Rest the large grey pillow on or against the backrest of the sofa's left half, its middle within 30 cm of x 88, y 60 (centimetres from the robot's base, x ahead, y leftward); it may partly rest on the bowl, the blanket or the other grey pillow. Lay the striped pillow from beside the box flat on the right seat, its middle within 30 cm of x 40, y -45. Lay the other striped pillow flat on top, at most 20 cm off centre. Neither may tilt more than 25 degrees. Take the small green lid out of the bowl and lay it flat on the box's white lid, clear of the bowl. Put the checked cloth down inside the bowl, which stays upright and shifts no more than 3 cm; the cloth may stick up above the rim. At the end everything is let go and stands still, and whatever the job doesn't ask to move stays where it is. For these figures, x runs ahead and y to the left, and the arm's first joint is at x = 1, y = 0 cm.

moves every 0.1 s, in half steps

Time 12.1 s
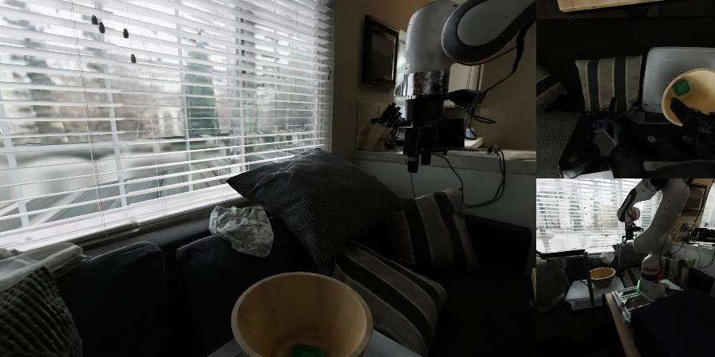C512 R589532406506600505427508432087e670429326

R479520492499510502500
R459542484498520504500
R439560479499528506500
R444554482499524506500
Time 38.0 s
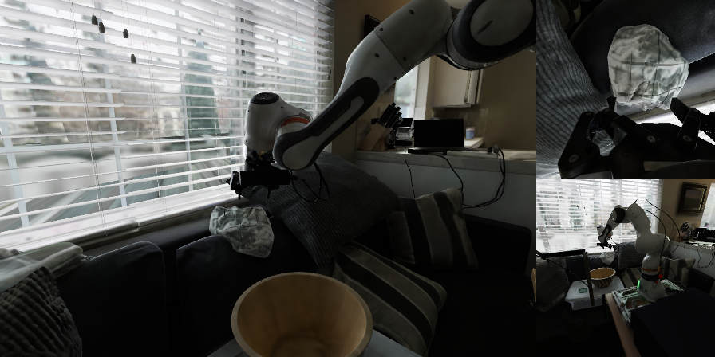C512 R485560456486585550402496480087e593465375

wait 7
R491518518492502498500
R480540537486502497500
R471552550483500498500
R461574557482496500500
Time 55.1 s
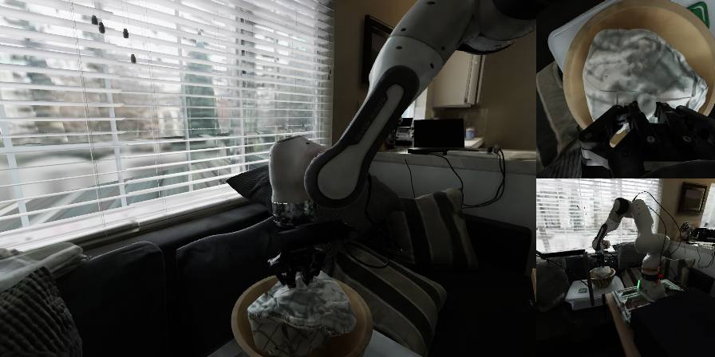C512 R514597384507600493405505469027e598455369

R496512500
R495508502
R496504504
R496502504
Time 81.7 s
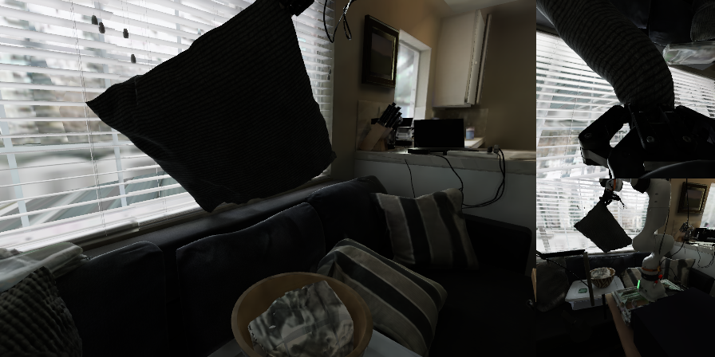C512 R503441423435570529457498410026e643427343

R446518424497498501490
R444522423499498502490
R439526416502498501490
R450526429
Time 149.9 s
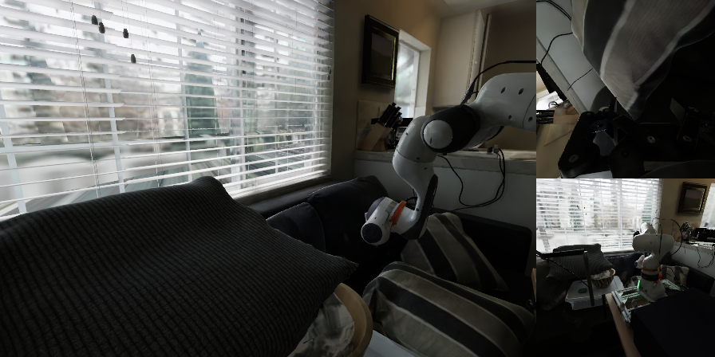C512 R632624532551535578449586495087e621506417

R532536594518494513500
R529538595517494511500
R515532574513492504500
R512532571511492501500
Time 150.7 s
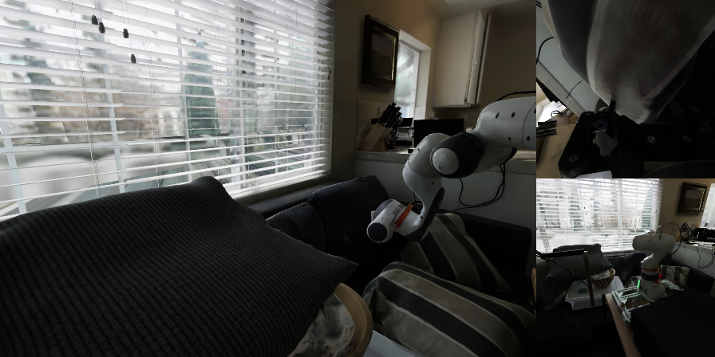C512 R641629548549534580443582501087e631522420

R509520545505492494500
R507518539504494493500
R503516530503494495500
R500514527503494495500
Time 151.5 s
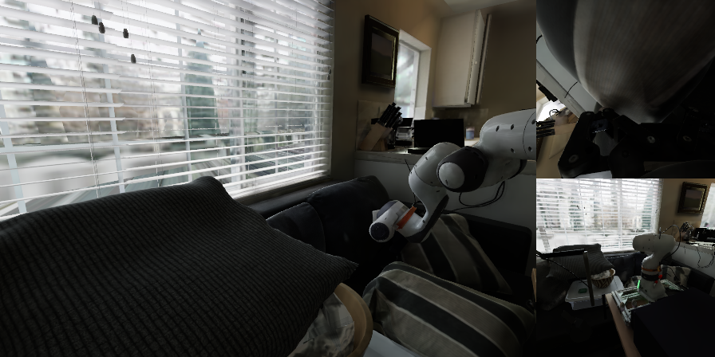C512 R645630554548532581443582501087e636531419

R500510513
R497510510
R495510506
R493510505
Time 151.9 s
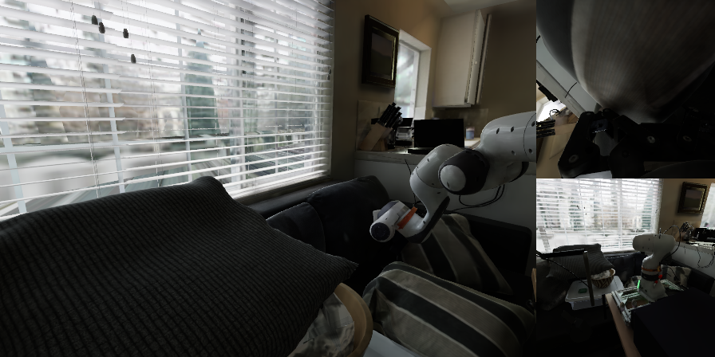C512 R645630555548532582443582501087e637532419

R493510505
R493508505
R489502508
R490492511
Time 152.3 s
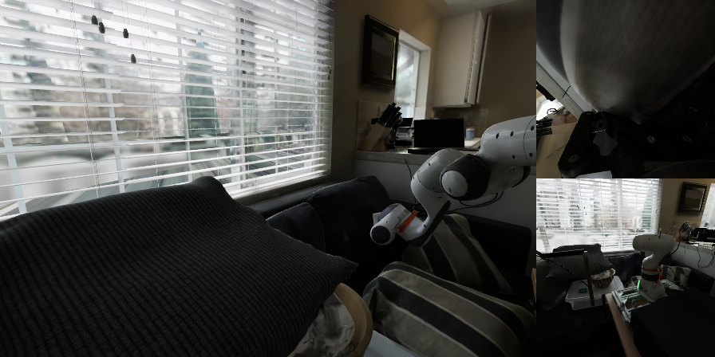C512 R645633555548532582445583500087e638536418

R493488510
R496488507
R499494502
hold
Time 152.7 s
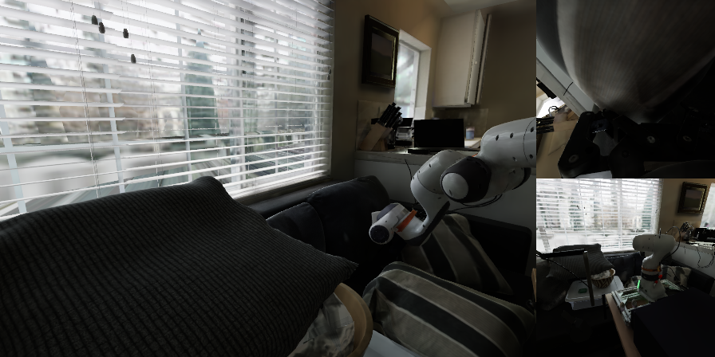C512 R644631556547531583445583501087e638537417

hold
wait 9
R500496500
R500496500
R482490478
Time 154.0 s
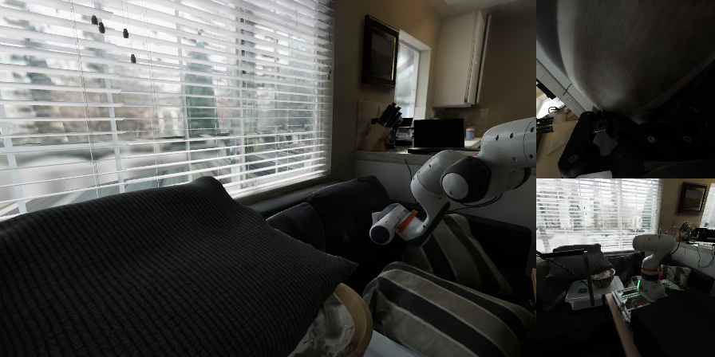C512 R645632556548531582445584500087e637536417

R467486455
R452476439498500499500
R444468432497498496500
R446458456489492490500
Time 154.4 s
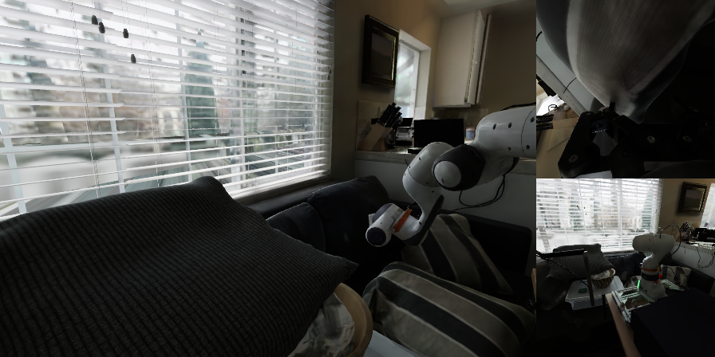C512 R638631549548531582446584499087e631527419

R452452479484486483500
R464452500479484479500
R469456514475482474500
R484480523478484480500
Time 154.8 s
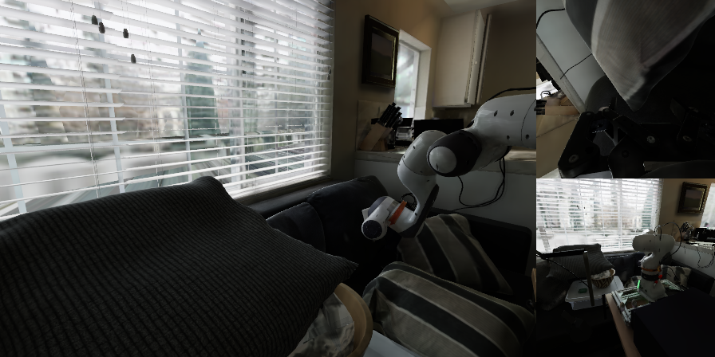C512 R632624549546532583456589490087e628519419

R497500530483490489500
R511518537488494496500
R516526544493496501500
R507528539496496503500
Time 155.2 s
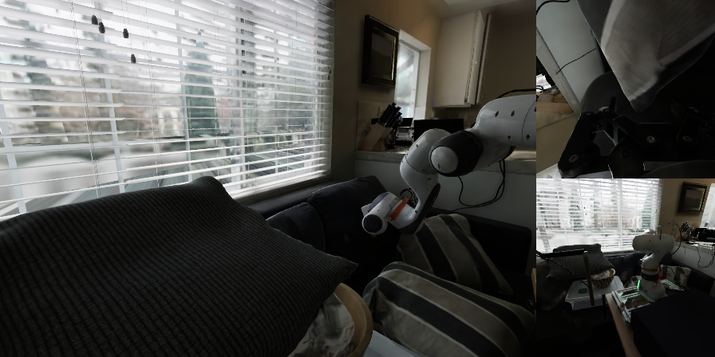C512 R635623553546535582460590484087e630520420

R506532538496494503500
R502532537498494504500
R498526535
R503524526
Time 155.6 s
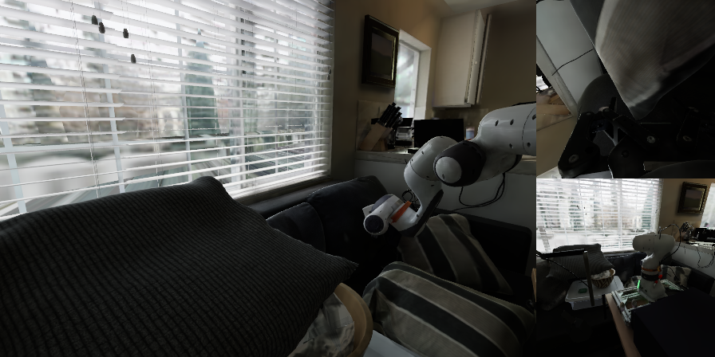C512 R637626556546535582460590484087e634527420

R505520518
R503518513
R502516510
R503514508
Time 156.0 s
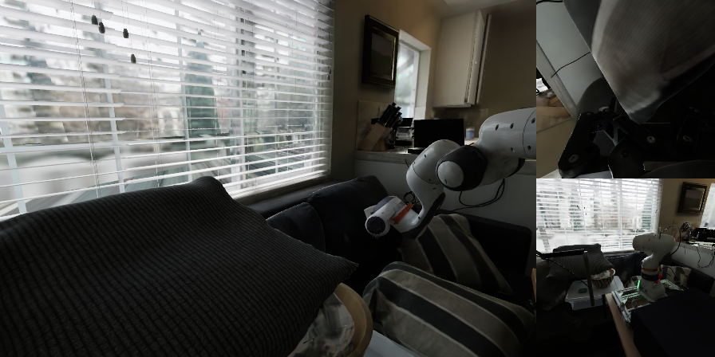C512 R639627556546535581459590484087e635529419

R504514506
R501512507
R498512508499494502500
R494510508499494502500
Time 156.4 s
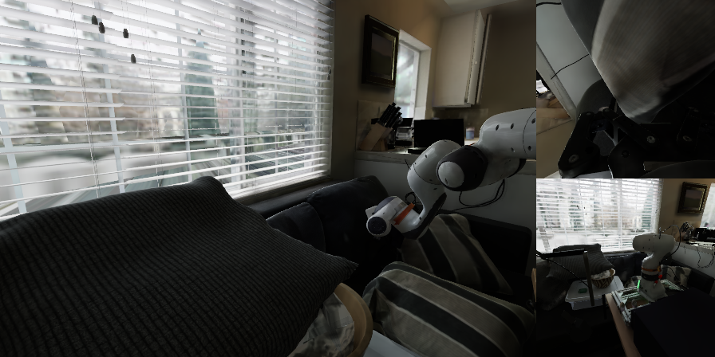C512 R641628556546536581459590484087e636530419

R491510509501494503500
R491508509501494503500
R491508509501494503500
R491506509502494501500
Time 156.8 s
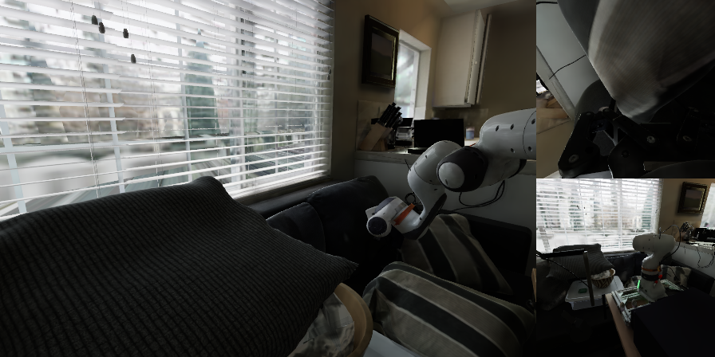C512 R640628556546536581459590483087e636530419

R493502510
R496500509
R497498505
R498498504
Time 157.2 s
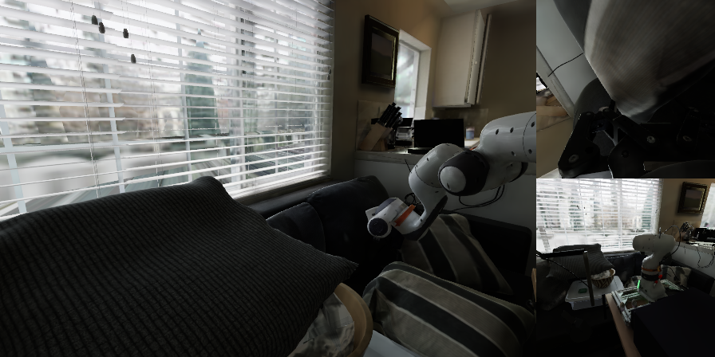C512 R640629557544536582459590483087e637533419

hold
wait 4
R504494502
R509488504
R513492509
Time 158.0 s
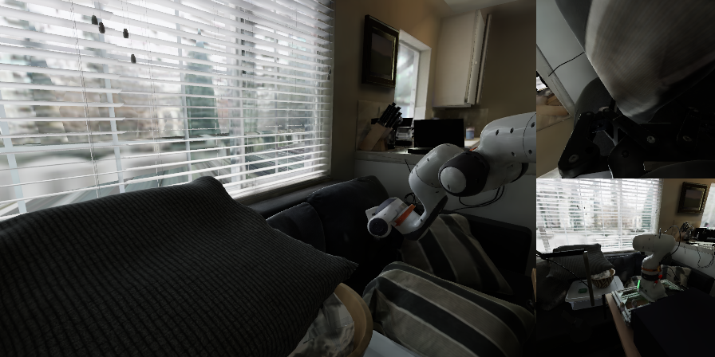C512 R640629558544535583459590483087e637533419

R517496511
R517500511
R512504508
R507504504
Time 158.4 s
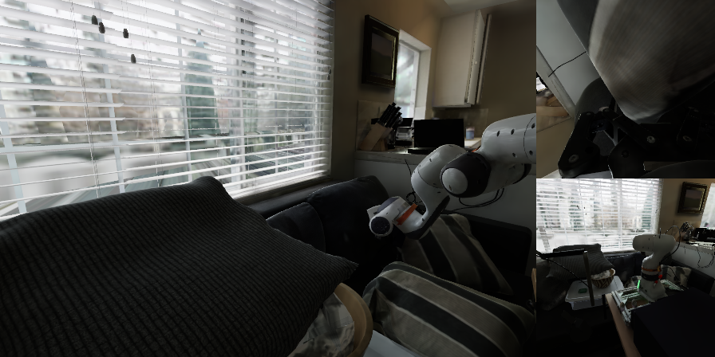C512 R642628559543536583459590483087e639534419

R505504503498502499460
R504502502498502499460
R504500502498502499460
R505496503500502500460
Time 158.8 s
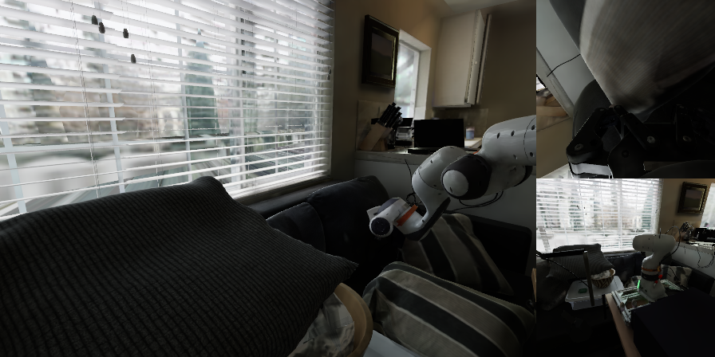C512 R642629559543536583459590482058e639535418

R505494503500502500460
R504496502500502500460
R502498501500502500460
R502498501498502499460
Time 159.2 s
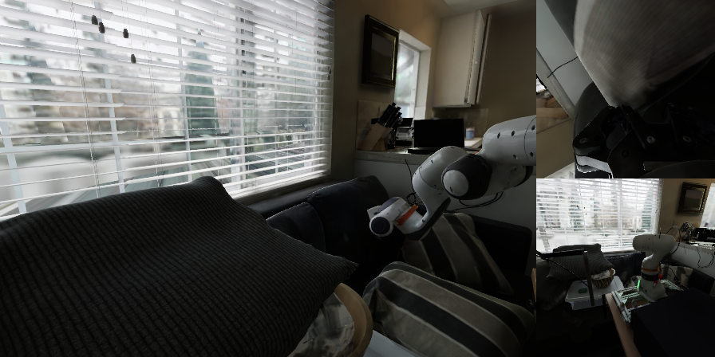C512 R642629559544536582458589483045e640535418

R502498501499500497460
hold
hold
hold
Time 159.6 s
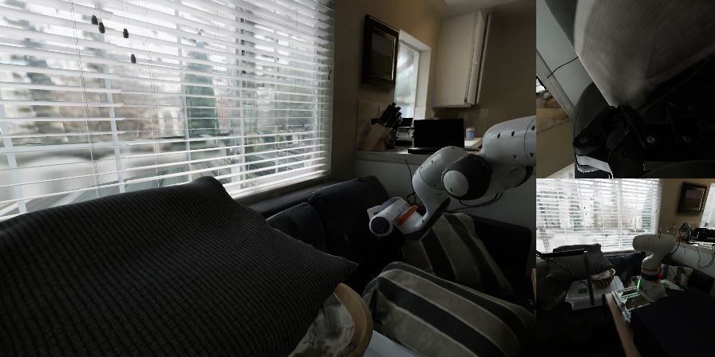C512 R642629559544536582458589483044e640536418

hold
R502496501
R501496503
R499496502
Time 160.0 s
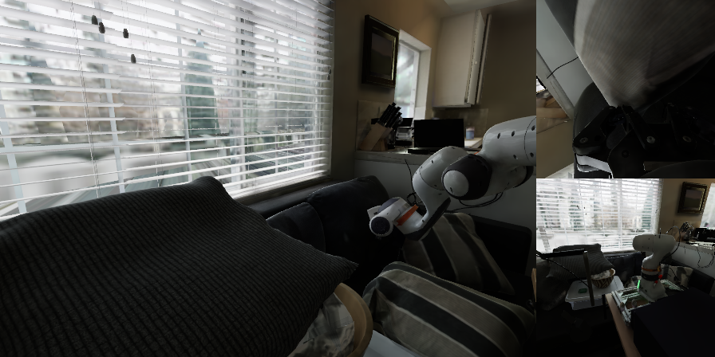C512 R642629559544536582459589482044e640536418

R499496502
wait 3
R487498485500494500490
R477498469498488499490
R469498454497482501490
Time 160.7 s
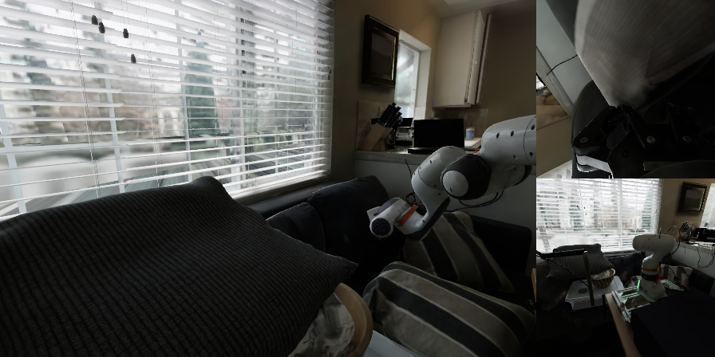C512 R641630558542535584461590481044e638534418

R467494441496478503490
R467490435494478504490
R474492427491480505490
R476496421488480505490
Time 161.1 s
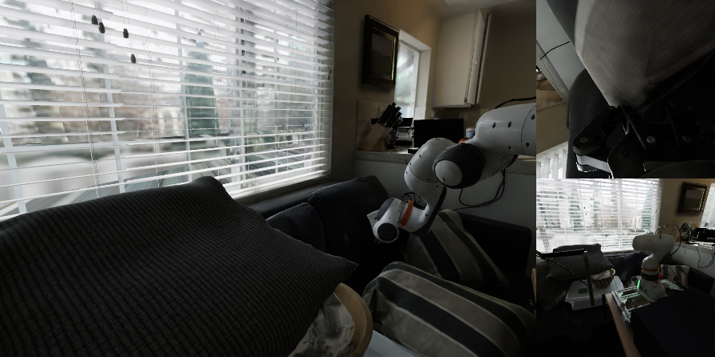C512 R635630553532535588465591477043e632525419

R476498421487480505490
R476502421485478504490
R474504422482478505490
R473510424482478505490
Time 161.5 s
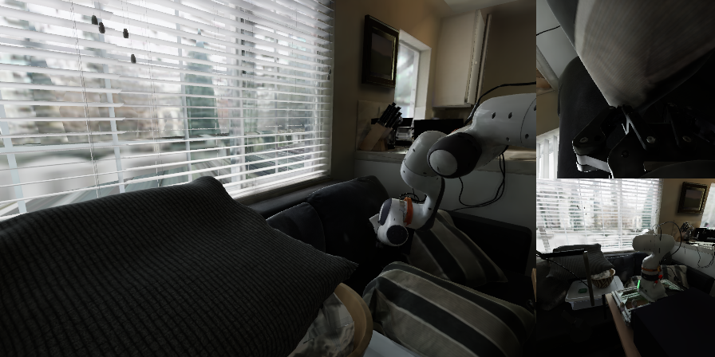C512 R630632546523539589469590469043e627518419

R471514428480478504490
R470520430479478503490
R469524431479478503490
R470528434477478502490
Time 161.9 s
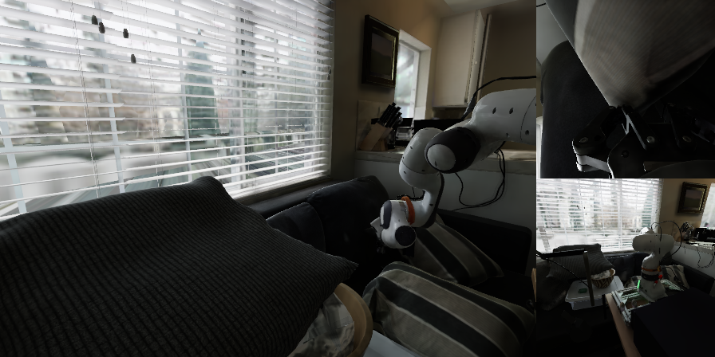C512 R625636539511545588477588458043e625515419

R471532437477480502490
R472538439475482501490
R470542443474482498490
R474546449474484498490
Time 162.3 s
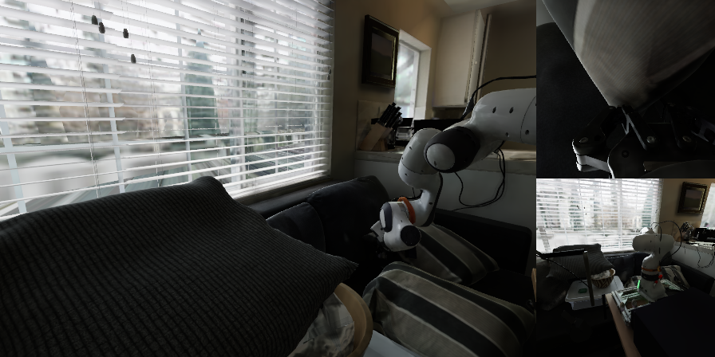C512 R621642533504553585485584448043e624515418

R477546455476486499490
R482544464478488500490
R487532476484492501490
R492528485487494500490
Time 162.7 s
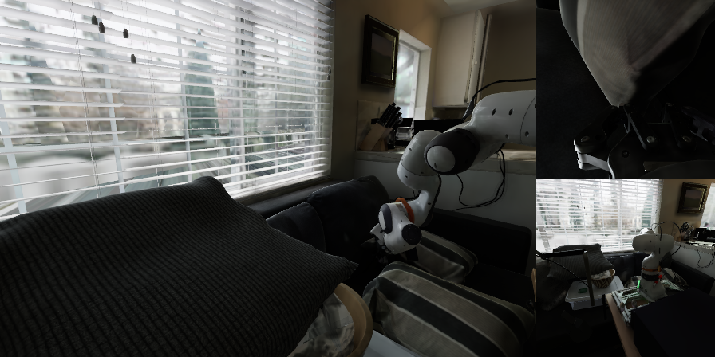C512 R619646529501559580490580441039e624516418

R490526488488496501461
R489530486486496502464
R486532482486496502464
R487534480484494501464
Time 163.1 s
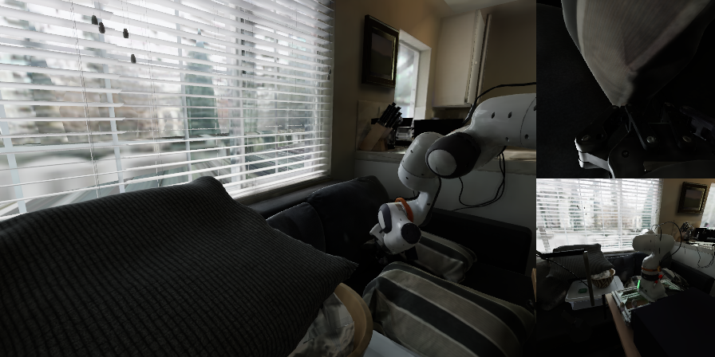C512 R619648530501562579493579438035e625519418

R486536480484494501490
R487532480486496502490
R487526480489498504490e518512504
R489522481491500505490e515506505
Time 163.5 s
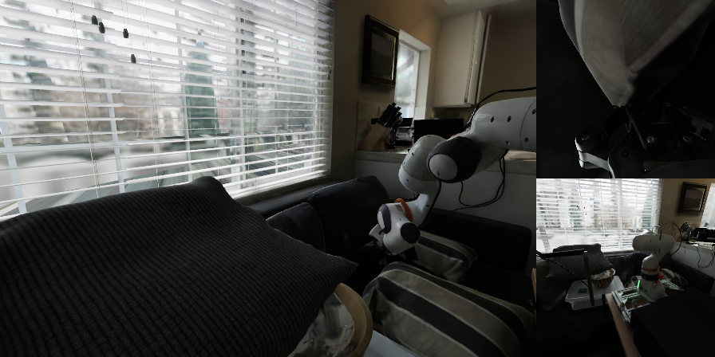C512 R618650529500564577496577436035e627521418

R489518481491500505490
R490514484493502505490
R488512483493502505490
R488512483493502505490
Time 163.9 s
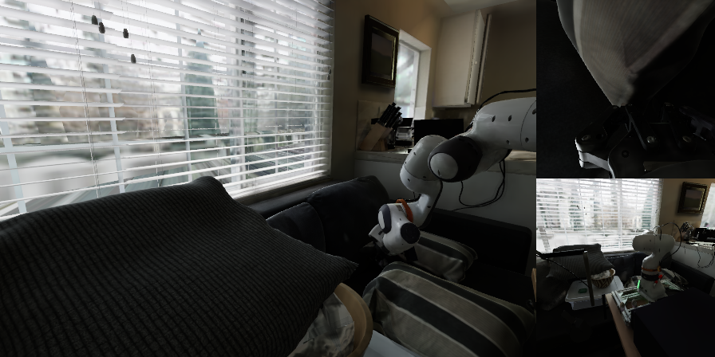C512 R618651529500564576496576436035e628522419

R492510485493502505490
R496508489
R501504494
R500504496
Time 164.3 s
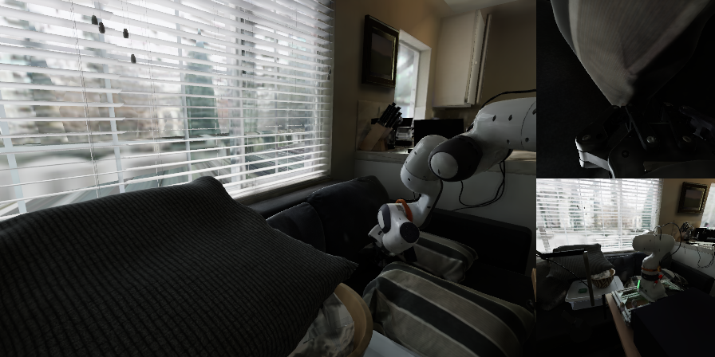C512 R617652528499566575494575434034e628522419

R500502496
R502502496
R502502496
R501502498500500500540
R501502498500500500540
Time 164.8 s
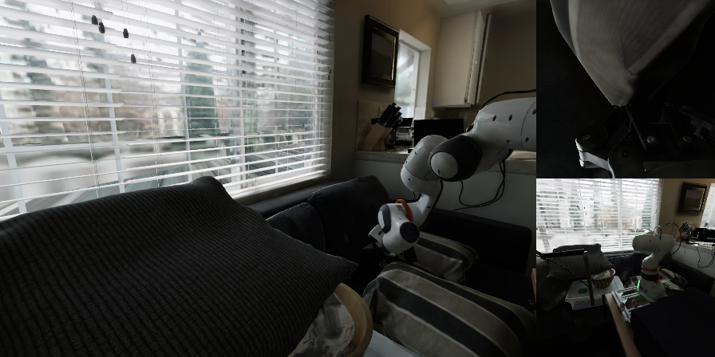C512 R617652527499567574494574433038e629522419

R501500498500500500540
R501500498502500501540
R501500498502502501534
R502500501502502501525
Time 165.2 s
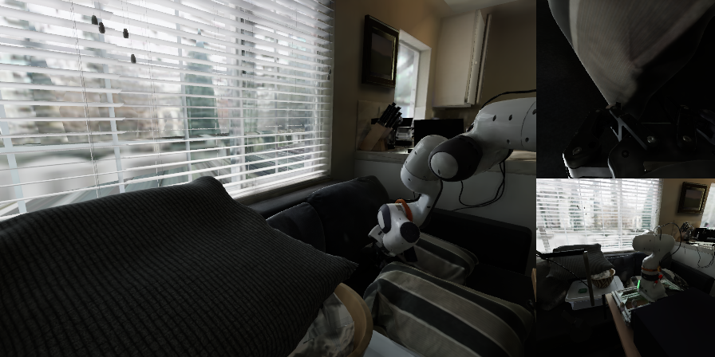C512 R617652527498567574495574433076e629522419

R502500501502502501515
R502500501502502501506
hold
hold
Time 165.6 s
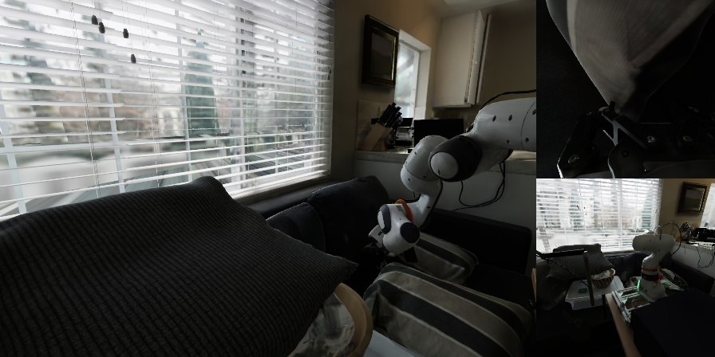C512 R617652527498567574494574433087e629522419

R504498502
R504498502
R504498502
R504496502
R504496502
R502496501
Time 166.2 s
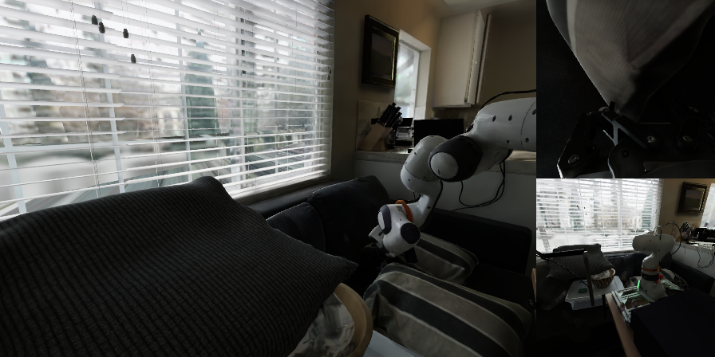C512 R617653527499567575494574433087e628522419

hold
hold
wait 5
R507496508504514496500
R514496516510528489500
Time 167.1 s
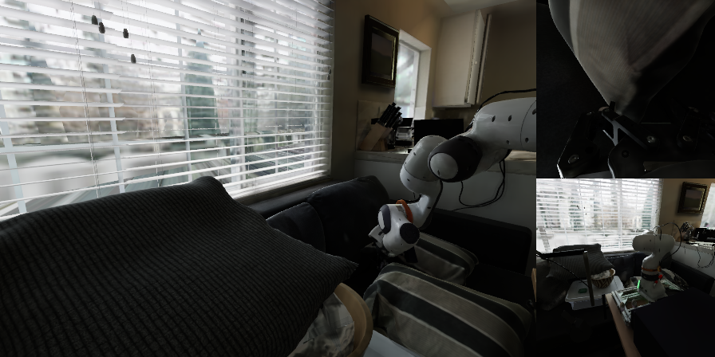C512 R619651528502566575491575435087e627522418

R517498520513536482500
R512506521513534478500
R516516521511528478500
R522524520507522481500e519542498
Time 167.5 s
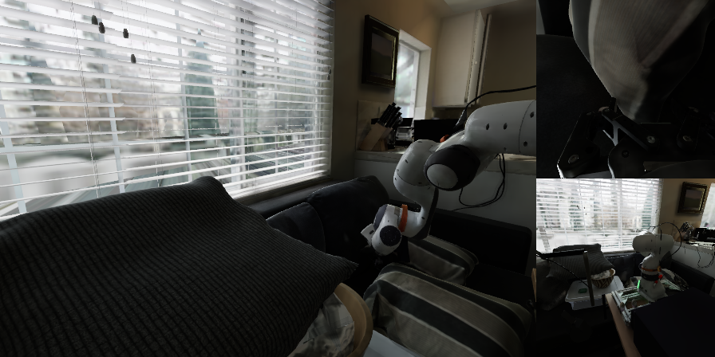C512 R621649531523559578485581443087e622524416

R524526519504514487500e533540505
R519524520502510492500
R514520525500508496500
R508518529500506496500
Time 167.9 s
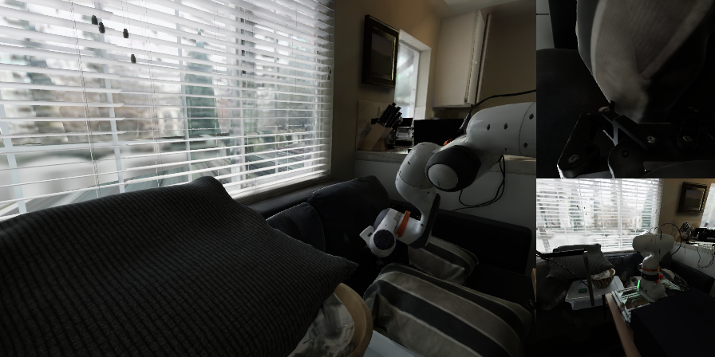C512 R625650532531555577485583446087e623525416

R505520527499504497500
R503522526499504497500
R500522522
R497520519
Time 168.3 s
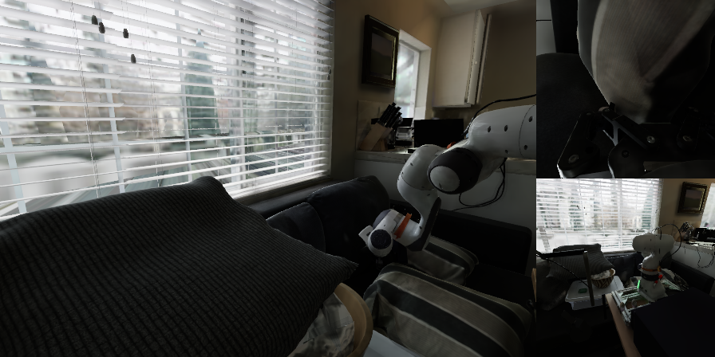C512 R626650534534555576484583447087e626527417

R495518515
R493516514
R494516513
R494516513498498499460
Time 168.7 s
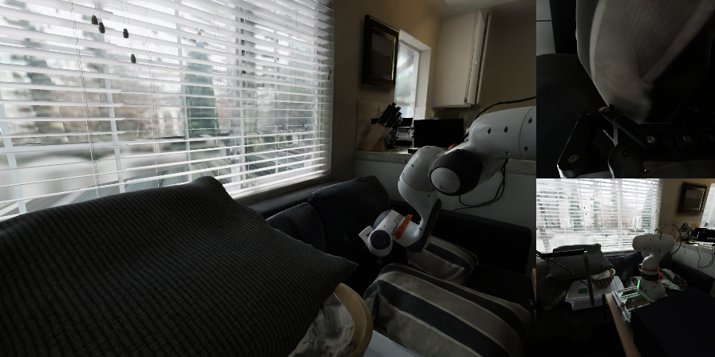C512 R627651535535555576484583447085e627529417

R491512513500498500460
R488502516503496499460
R484490519504496500460
R482486518504496500460
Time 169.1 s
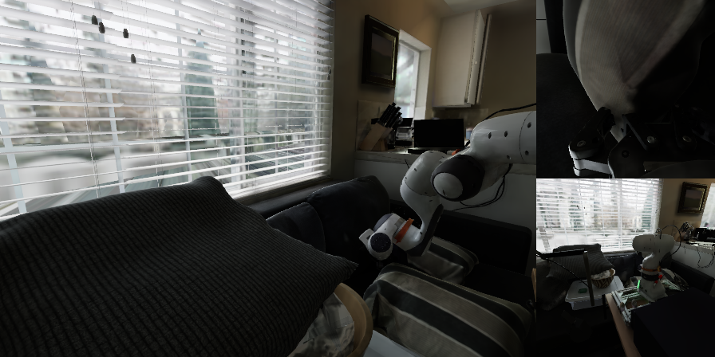C512 R627654535535555576485583446054e629532416

R487484513502498501460
R489490508500498500460
R490490506500498500460
R491492505500498500460
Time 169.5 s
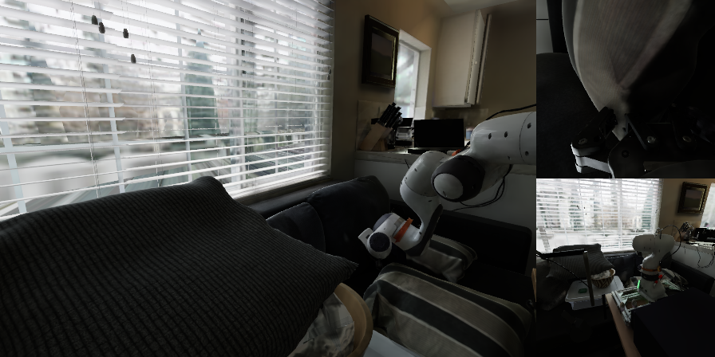C512 R627653536535555576485584447047e629533416

R491492505500498500460
R491492505
R491492505
R491492505
R491492505
R491492505
R491492505
R491492505
R491492505
R491492505
R491492505
R491492505
R491492505
R494454499508492502490
R494416495516486503490
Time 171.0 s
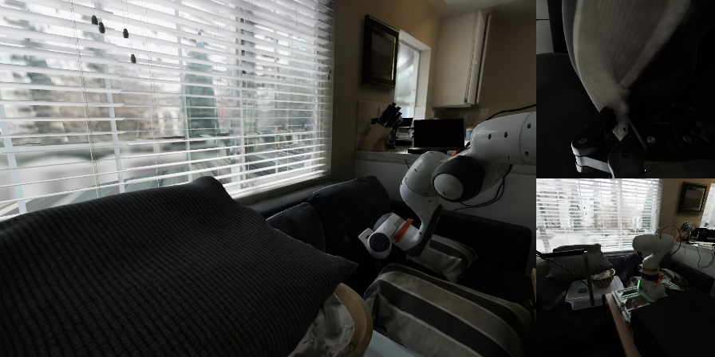C512 R627653536535553577485584449045e628532416

R496376489524480505490
R496346480527478504460
R496324467526480502460
R501360458517488502463
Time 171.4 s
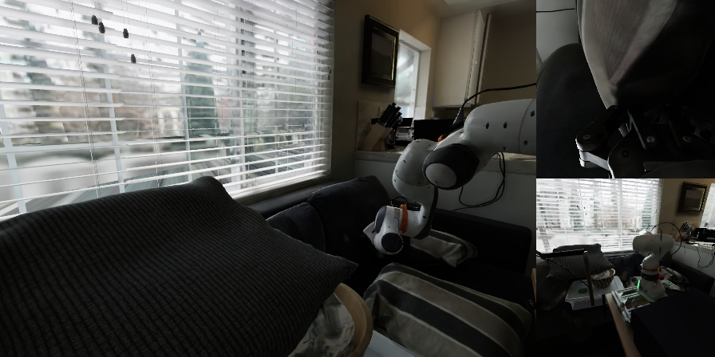C512 R626640538526542587489591459033e620522415

R507362441515490501467e423346466
R512350435520488496468e426344457
R514370444516490495468
R511354436519490494490
